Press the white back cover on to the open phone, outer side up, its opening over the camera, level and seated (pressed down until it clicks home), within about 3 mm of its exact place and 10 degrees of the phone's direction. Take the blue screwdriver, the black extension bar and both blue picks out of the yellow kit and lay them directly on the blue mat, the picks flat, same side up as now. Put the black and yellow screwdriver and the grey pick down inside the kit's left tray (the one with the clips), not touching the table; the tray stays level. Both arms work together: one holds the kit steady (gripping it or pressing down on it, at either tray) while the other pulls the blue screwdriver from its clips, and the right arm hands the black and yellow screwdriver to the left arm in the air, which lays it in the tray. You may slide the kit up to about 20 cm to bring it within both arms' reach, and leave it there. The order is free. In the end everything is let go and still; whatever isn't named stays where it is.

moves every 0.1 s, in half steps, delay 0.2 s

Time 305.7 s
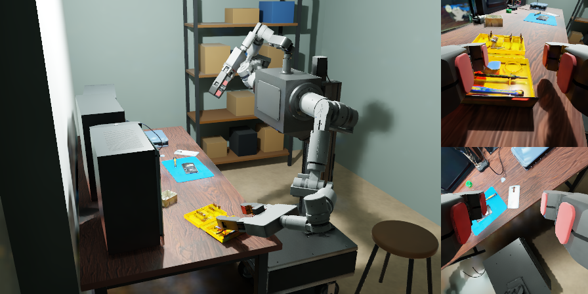C520 R492630826446582482522535591106e547589892 L513702601442533574578496563106e598667584

L490496492
L489498494
L489498494
L491500495
L491500495
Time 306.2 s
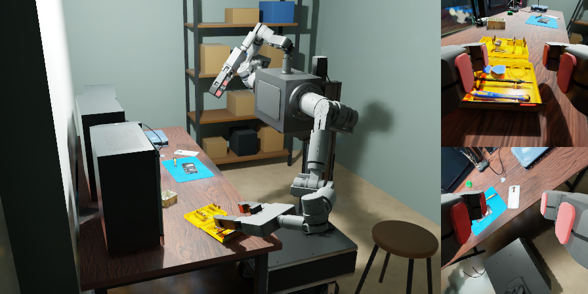C520 R492630826446582482522535591106e547589892 L511701599442532574578495563106e598666581

L493498497
L493498497
L496500499
L496500499
L496500499
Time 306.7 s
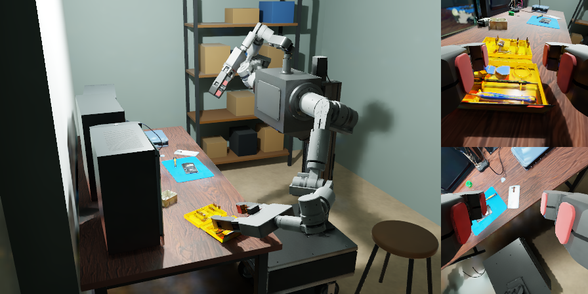C520 R492630826446582482522535591106e547589892 L509701598442532574577495563106e597664580

L495498496
L494498498
L494500498
L496500499
L496500499
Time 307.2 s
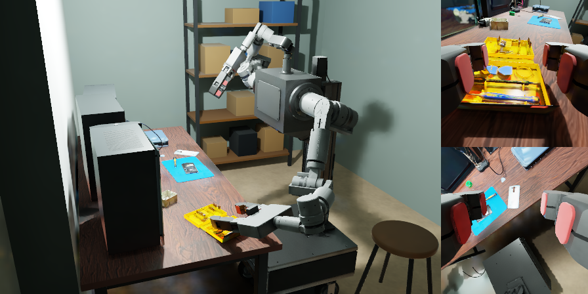C520 R492630826446582482522535591106e547589892 L508701597442532574577495563106e596664579

L496500499
L494500498
L494500498
L497500497
L497498497
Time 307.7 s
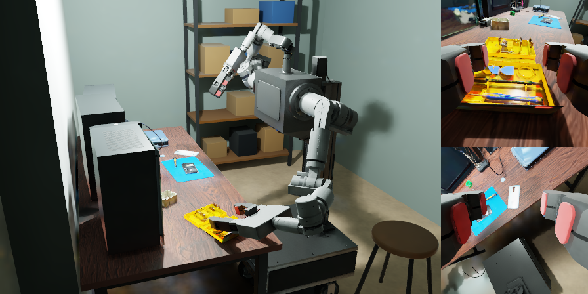C520 R492630826446582482522535591106e547589892 L507701597442532574577495563106e596663578

hold
hold
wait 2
L496506500
L494512500
L496512500
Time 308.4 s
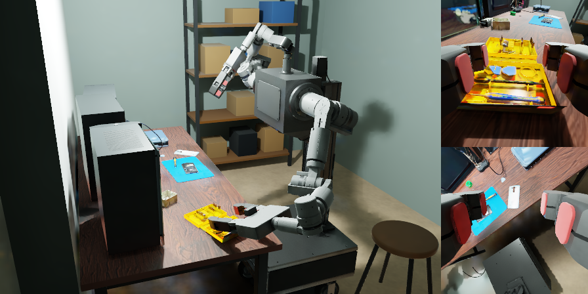C520 R492630826446582482522535591106e547589892 L506701596441532574578496563106e595662578

L497512501
L500508500
L502506501
L504502506
L506500507
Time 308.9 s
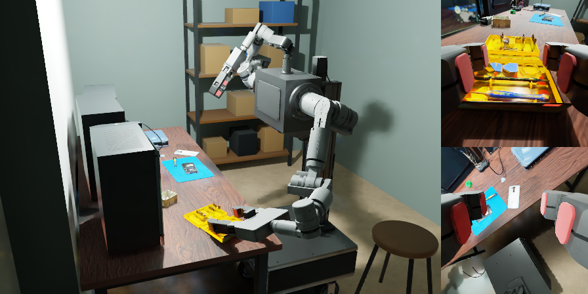C520 R492630826446582482522535591106e547589892 L505704596441532574578497563106e595662578

L507500505
L507500505
L505498504
L505496504
L505494504
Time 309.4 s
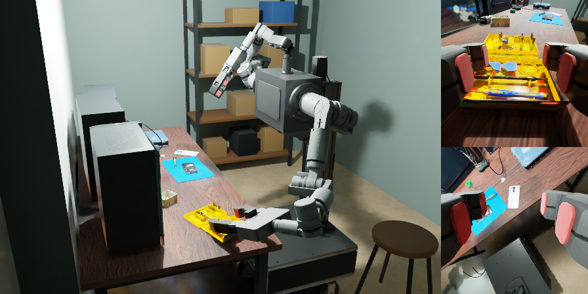C520 R492630826446582482522535591106e547589892 L506704597441533574578497563106e596663579

L506494507
L506494507
L506494507
L504496506
L505498504
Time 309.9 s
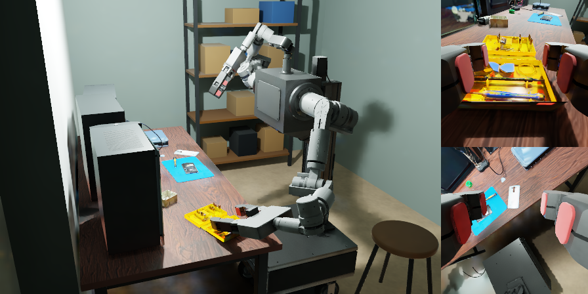C520 R492630826446582482522535591106e547589892 L508703598441533574578497563106e597665580

L505500504
hold
hold
L503502503
L503502503
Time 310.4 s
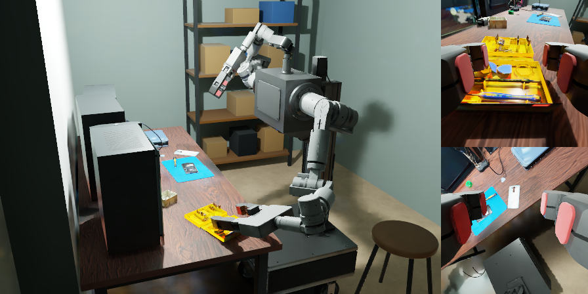C520 R492630826446582482522535591106e547589892 L509702599441533574578497563106e598666581

L501502503
L501504503
L501504503
hold
hold
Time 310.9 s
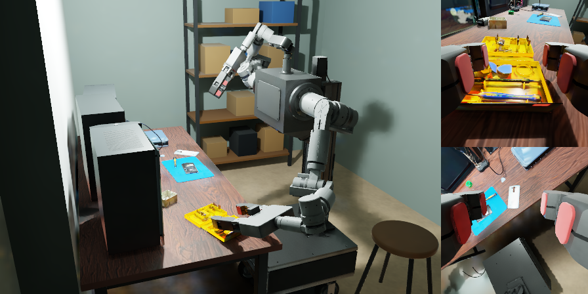C520 R492630826446582482522535591106e547589892 L509702599441532574578498563106e598666582

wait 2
L502498501503498499500
L502496501503494499500
L507496498
L510498497
L506502496
L504504495
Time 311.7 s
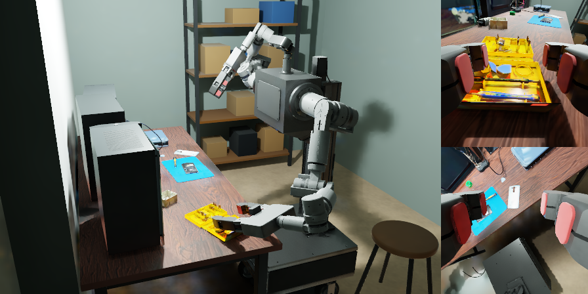C520 R492630826446582482522535591106e547589892 L510702600440532573576496565106e599668584

L504506495
L504506495
L504506495
L503504497
L497502501
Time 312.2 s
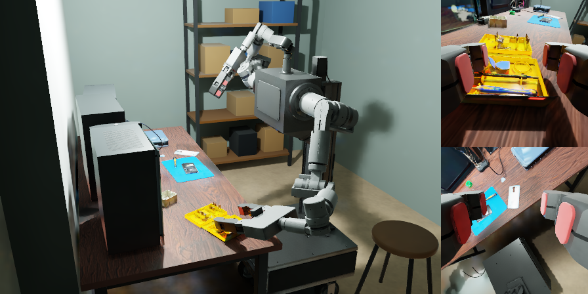C520 R492630826446582482522535591106e547589892 L511703599440532573576495565106e600667583

L495500502
L497500503
L497500503
L495500502
L497500503
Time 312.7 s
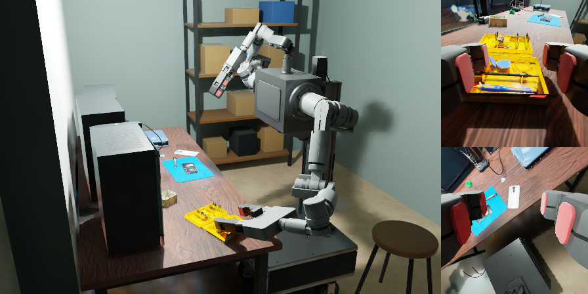C520 R492630826446582482522535591106e547589892 L511704599440532573576496565106e600667583

hold
L499500504
L499500504
L499500504
L499500504
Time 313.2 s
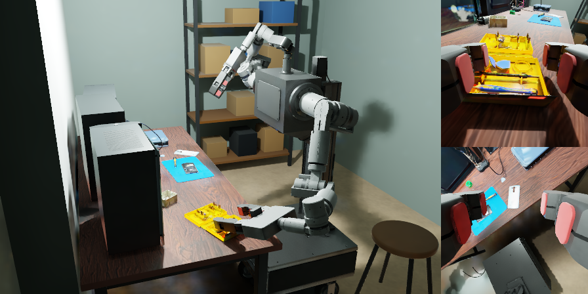C520 R492630826446582482522535591106e547589892 L511704599440532573576496565106e599667583

L499500504
L499500504
hold
L499500504
L497500503
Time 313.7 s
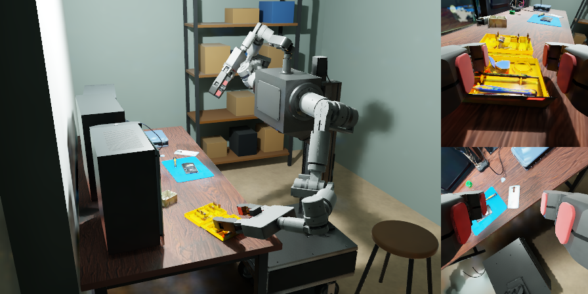C520 R492630826446582482522535591106e547589892 L510704600439532573576496565106e599668584

L497500503
hold
hold
hold
hold
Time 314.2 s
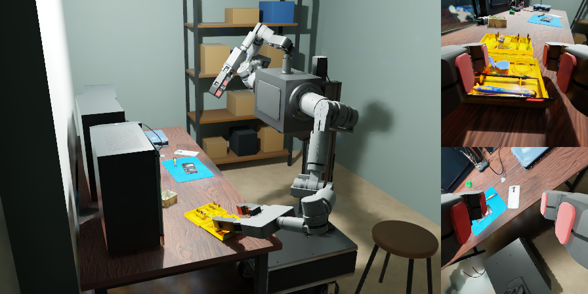C520 R492630826446582482522535591106e547589892 L510704601440532573576496565106e599668585

hold
L500498500500502500500
L503496499500504500500
L500498500
L497498501
L497498503
L496500505
L497500503
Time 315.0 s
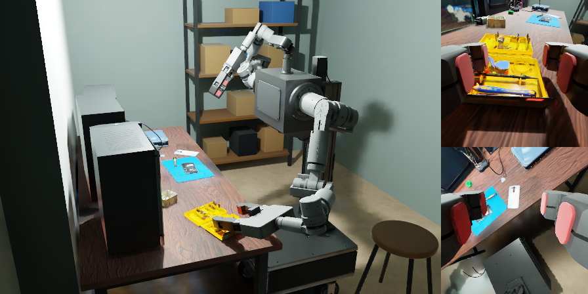C520 R492630826446582482522535591106e547589892 L510703601441532574577496564106e598668584

L497498503
L499500504
L499500504
L497500503
L497498503
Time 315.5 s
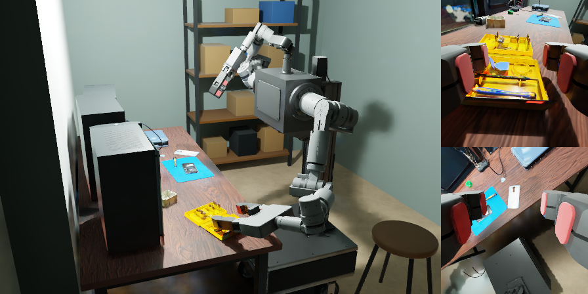C520 R492630826446582482522535591106e547589892 L509703602441532574577496564106e598668585

L499498504
L497500503
L497500503
L497500503
hold
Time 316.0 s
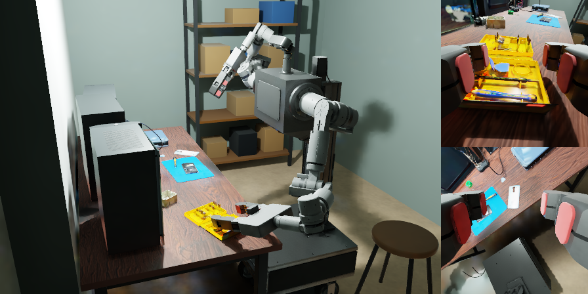C520 R492630826446582482522535591106e547589892 L508703603441532574577496564106e598668585

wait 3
L499496502
L497494501
L495498502
L494500504
L493500502
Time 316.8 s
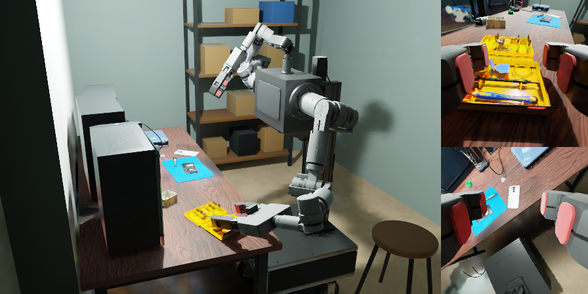C520 R492630826446582482522535591106e547589892 L508703603441532574577496564106e597669585

L493500497
L491500495499500502493
L492500493499500502493
L493500495
L493500495498500499496
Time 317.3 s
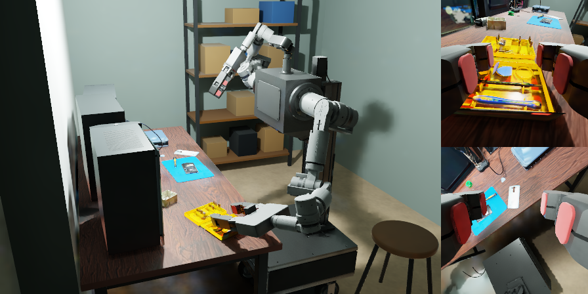C520 R492630826446582482522535591106e547589892 L506703604441531574577495564096e596668585

L493502495498500499484
L494500493
L491500495500500500507
L491500495500502500490
L493500495500500500505
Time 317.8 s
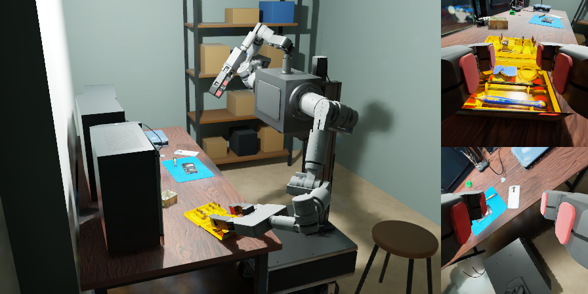C520 R492630826446582482522535591106e547589892 L504703602441532574577495564076e595667584

L493500495500500500494
L493502495500500500491
L491502495
L491500495499500502506
L491500495499500502490
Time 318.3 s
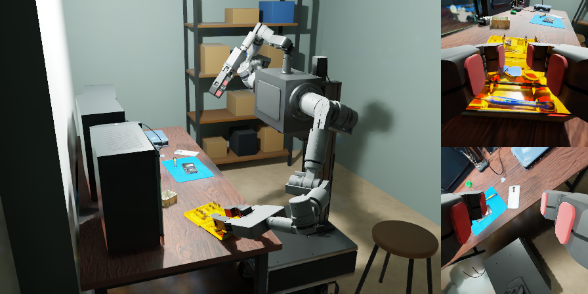C520 R492630826446582482522535591106e547589892 L502704601441532574577495563059e594665582

L491500495
L493502495500500500496
L493502497500500500482
L491500497
L491500495500500500514
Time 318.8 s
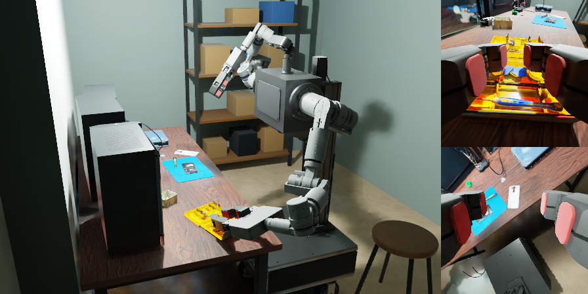C520 R492630826446582482522535591106e547589892 L500704600441532574577495564042e593664581

L493502495500502500490
L493502497
L493500497500500500505
L493500497500500500482
L493502497
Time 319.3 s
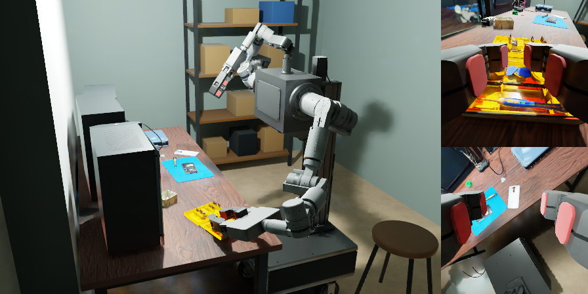C520 R492630826446582482522535591106e547589892 L498704599441532574577495563033e591662579

L493502497
L493500497
L496500499
L498500499499500502493
L500500500499500502484
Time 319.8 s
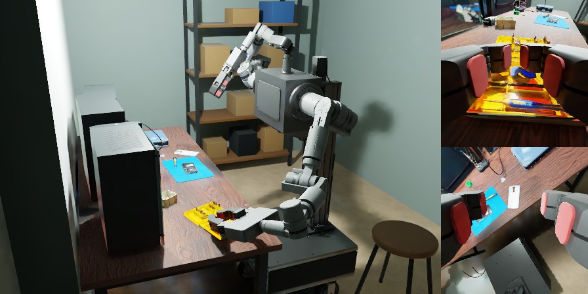C520 R492630826446582482522535591106e547589892 L496705599441532574577495563024e590660578

hold
L500500500500500500505
hold
L500500500500500500494
L500500500500500500493
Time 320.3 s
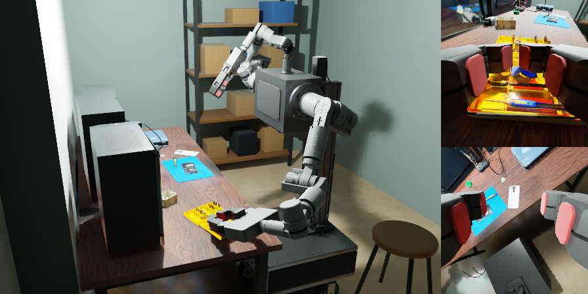C520 R492630826446582482522535591106e547589892 L496705599441532574577496563009e590660578

hold
hold
L500496500
L500494500
L500488500
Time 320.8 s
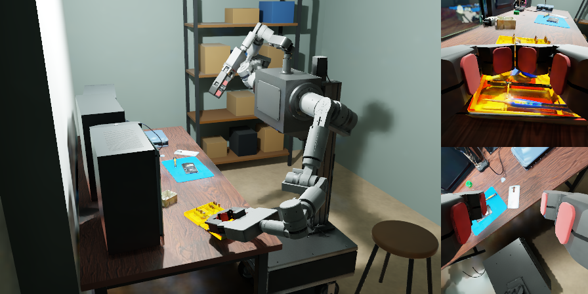C520 R492630826446582482522535591106e547589892 L496705598441532574577496563002e590660578

L500482500
L500472500
L502464501
L502462501
L500460500
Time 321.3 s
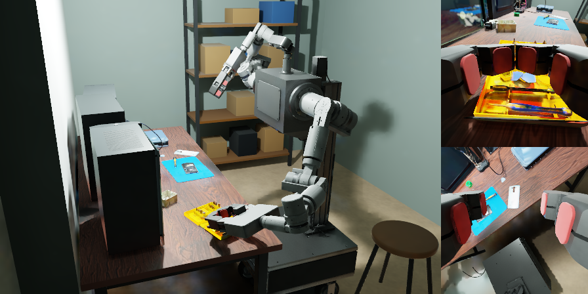C520 R492630826446582482522535591106e547589892 L496700598441533574577496563002e590660578

L500478500
L500494500
hold
hold
L500500500500500500529
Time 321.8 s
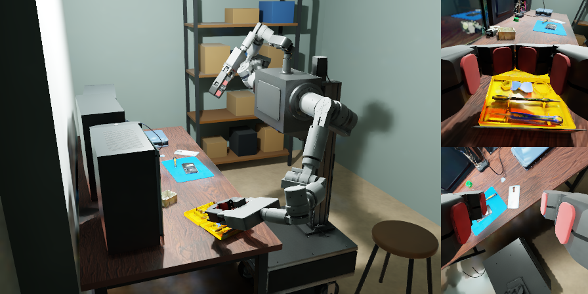C520 R492630826446582482522535591106e547589892 L496693598441532574578497563002e589660578

L500498500500500500529
L500498500500500500527
hold
hold
L500498500500500500507
L500498500500500500517
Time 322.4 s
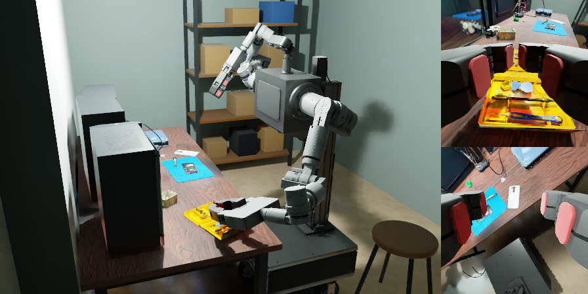C520 R492630826446582482522535591106e547589892 L496693598441532574578497563018e589660578

hold
hold
L500500500500500500514
hold
hold
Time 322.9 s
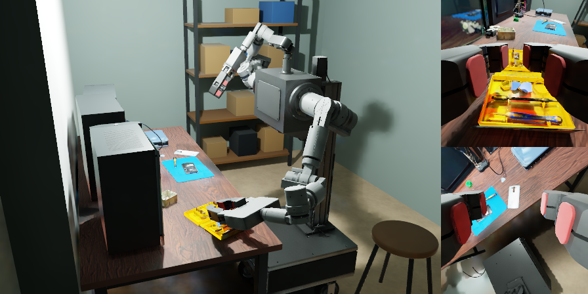C520 R492630826446582482522535591106e547589892 L496693598441532574577497563036e589660578

L500500500500500500510
L500500500500500500508
hold
hold
L500500500500500500513
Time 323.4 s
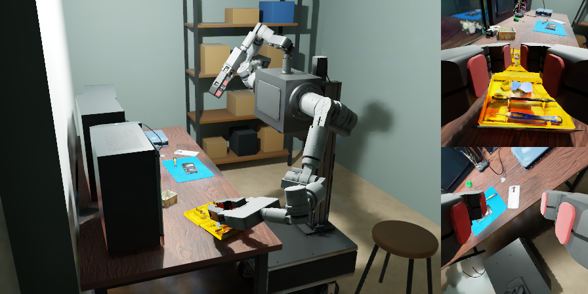C520 R492630826446582482522535591106e547589892 L496693598441532574577497563021e589660578

hold
hold
L500500500500500500513
L500500500500500500505
hold
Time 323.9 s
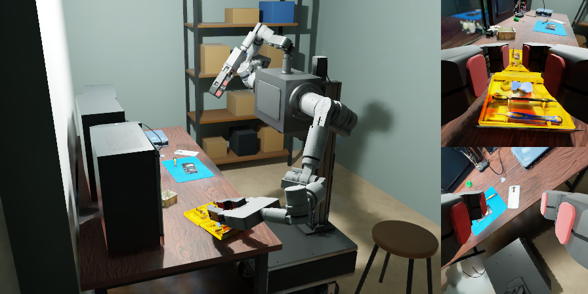C520 R492630826446582482522535591106e547589892 L496693598441532574577497563035e589660578

L500500500500500500506
L500500500500500500515
hold
hold
L500500500500500500513
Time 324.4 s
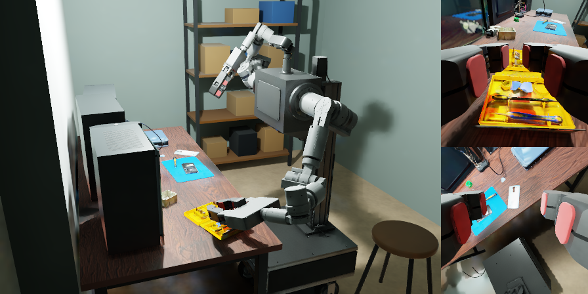C520 R492630826446582482522535591106e547589892 L496693598441532574577497563025e589660578

hold
hold
L500500500500500500506
L500500500500500500513
hold
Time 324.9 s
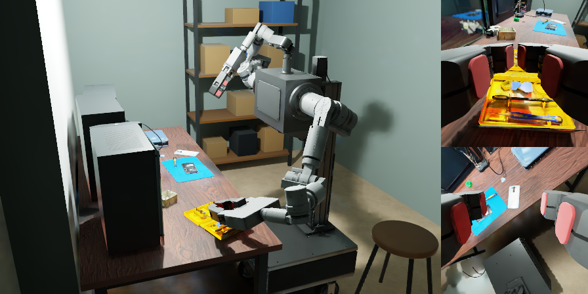C520 R492630826446582482522535591106e547589892 L496693598441532574577497563018e589660578

hold
L500500500500500500514
L500500500500500500506
hold
L500500500500500500508
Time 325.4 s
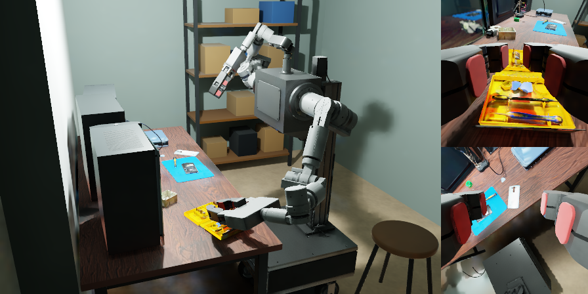C520 R492630826446582482522535591106e547589892 L496693598441532574577497563030e589660578

L500500500500500500513
hold
hold
L500500500500500500514
L500500500500500500506
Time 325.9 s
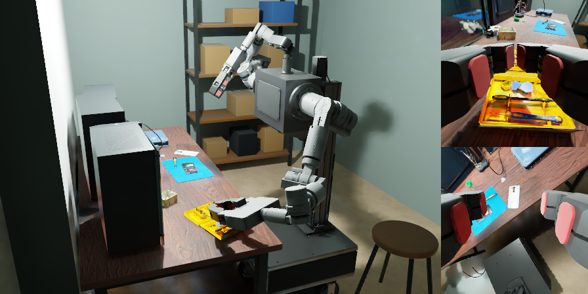C520 R492630826446582482522535591106e547589892 L496693598441532574577497563024e589660578

hold
L500500500500500500506
L500500500500500500514
hold
hold
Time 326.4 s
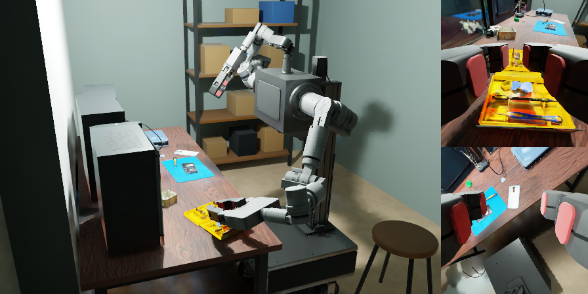C520 R492630826446582482522535591106e547589892 L496693598441532574577497563035e589660578

L500500500500500500513
L500500500500500500506
hold
L500500500500500500505
L500500500500500500518
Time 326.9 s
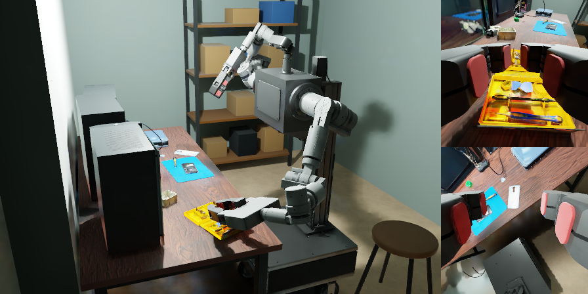C520 R492630826446582482522535591106e547589892 L496693598441532574577497563020e589660578

hold
hold
L500500500500500500514
L500500500500500500505
hold
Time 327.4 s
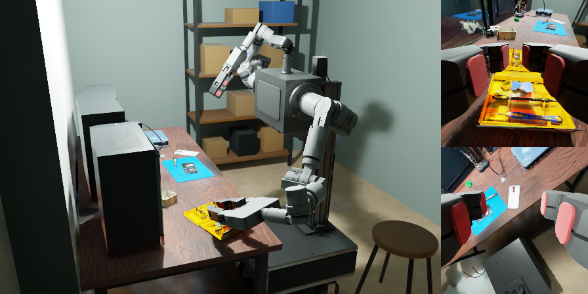C520 R492630826446582482522535591106e547589892 L496693598441532574577497563035e589660578

L500500500500500500506
L500500500500500500514
hold
hold
L500500500500500500514
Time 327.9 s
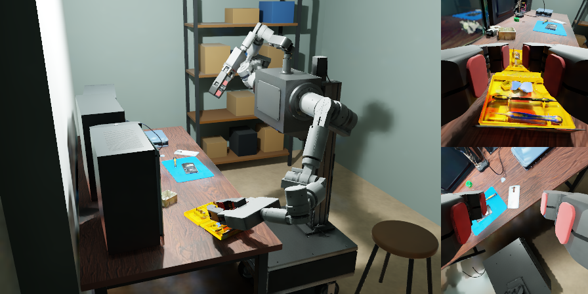C520 R492630826446582482522535591106e547589892 L496693598441532574577497563024e589660578

L500500500500500500506
hold
L500500500500500500506
L500500500500500500513
hold
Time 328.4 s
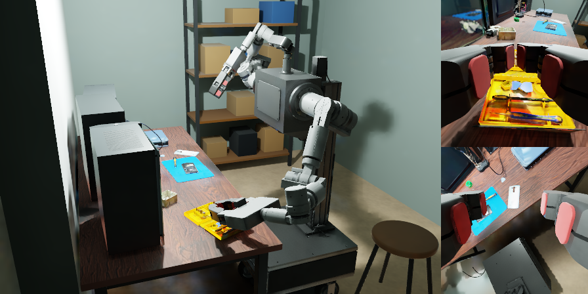C520 R492630826446582482522535591106e547589892 L496693598441532574577497563014e589660578

hold
L500500500500500500512
L500500500500500500507
hold
L500500500500500500505
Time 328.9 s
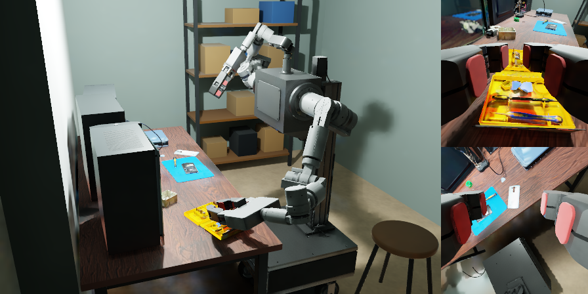C520 R492630826446582482522535591106e547589892 L496693598441532574577497563031e589660578

L500500500500500500515
hold
L500498500500500500495
L500498500500500500508
L500498500500500500505
